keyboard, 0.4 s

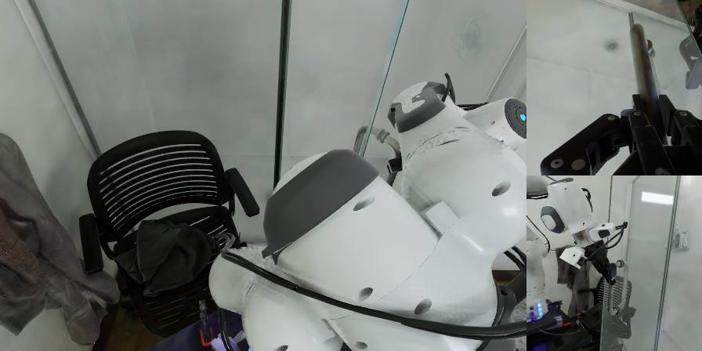R 326 635 613, -21 84 50, -94 -3 -34, 20. Camera 1043, 0 73 68, 100 0 0

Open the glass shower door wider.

> d22 s17 q1 x20
